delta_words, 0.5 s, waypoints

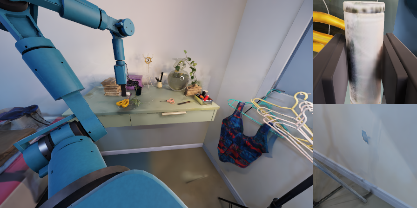R 562 668 -110, 69 39 61, 67 -3 -74, 72. L -177 232 552, 0 100 -5, 20 -5 -98, 18. Base. Head 47 29. Camera 327, 0 47 88, 100 -1 0

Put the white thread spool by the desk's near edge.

L right 137 down 11 away 18 tipaway 2 ccw 29 tipleft 1 close 14 B500500500 E499500
